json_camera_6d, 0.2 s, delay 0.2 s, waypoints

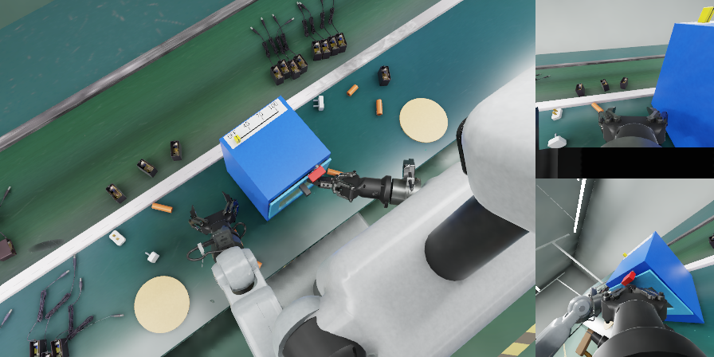R 104 6 1058, -97 -12 21, 24 -45 86, 0. L -163 59 1188, -35 -52 78, 90 -41 13, 89. Camera 1242, 1 -28 -96
{"right": {"position": [0.104, 0.006, 1.058], "rotation": [0.009, -0.887, -0.462, 0.237, -0.447, 0.863], "gripper": 0.000}, "left": {"position": [-0.163, 0.059, 1.188], "rotation": [-0.249, -0.750, -0.613, 0.904, -0.408, 0.132], "gripper": 0.089}}

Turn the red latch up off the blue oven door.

{"right": {"position": [0.102, 0.004, 1.055], "rotation": [0.008, -0.886, -0.464, 0.229, -0.451, 0.863], "gripper": 0.000}, "left": {"position": [-0.163, 0.059, 1.188], "rotation": [-0.249, -0.750, -0.613, 0.904, -0.408, 0.132], "gripper": 0.089}}
